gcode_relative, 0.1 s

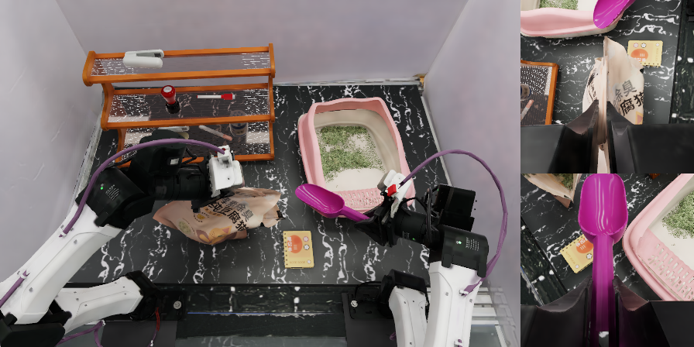R 143 -211 209, 52 74 -43, 80 -60 -6, 21. L 172 77 296, 26 -81 -53, -96 -16 -24, 6. Camera -166 10 934, 51 1 -86, 0 -100 -1

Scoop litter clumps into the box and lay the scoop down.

T1 G91 G1 X-2.2 Y1.1 Z6.0 A-2.4 B0.9 C0.5 S0.0
T2 G91 G1 X0.0 Y0.0 Z0.0 A0.1 B-0.1 C-0.2 S0.0
